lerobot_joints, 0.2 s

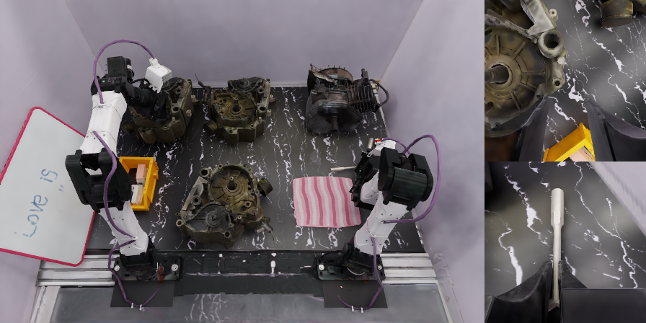R joints -16 110 22 70 6 3, 380 -438 18, 88 -37 -29, -39 -92 -1, 8. L joints 5 108 104 -54 28 37, 453 288 200, 52 -42 -74, -64 -77 0, 40. Camera -183 18 949, 51 0 -86, 0 -100 0
{"right_j1.pos": -16.5, "right_j2.pos": 110.1, "right_j3.pos": 21.6, "right_j4.pos": 70.5, "right_j5.pos": 5.6, "right_j6.pos": 3.5, "right_grip.pos": 10, "left_j1.pos": 5.2, "left_j2.pos": 107.7, "left_j3.pos": 104.5, "left_j4.pos": -54.4, "left_j5.pos": 27.7, "left_j6.pos": 37.3, "left_grip.pos": 46}

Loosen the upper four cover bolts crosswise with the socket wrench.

{"right_j1.pos": -15.8, "right_j2.pos": 93.4, "right_j3.pos": 19.1, "right_j4.pos": 58.2, "right_j5.pos": 6.7, "right_j6.pos": 4.4, "right_grip.pos": 0, "left_j1.pos": 5.2, "left_j2.pos": 107.7, "left_j3.pos": 104.5, "left_j4.pos": -54.4, "left_j5.pos": 27.7, "left_j6.pos": 37.3, "left_grip.pos": 47}
